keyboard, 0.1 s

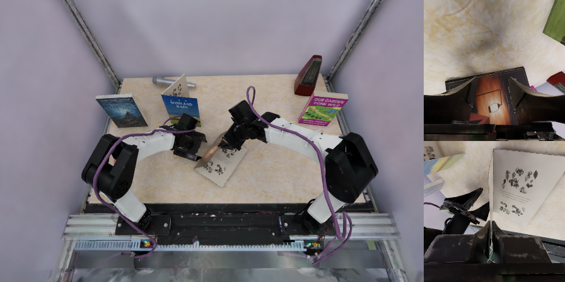R 13 735 391, -43 85 30, 69 53 -49, 3. L -78 823 418, 17 93 33, 33 -37 87, 66. Camera 863, -3 87 48, 100 4 0

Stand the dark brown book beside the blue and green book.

R> a2 r3 w3 j1 x3 L> a8 r2 s2 q1 z23
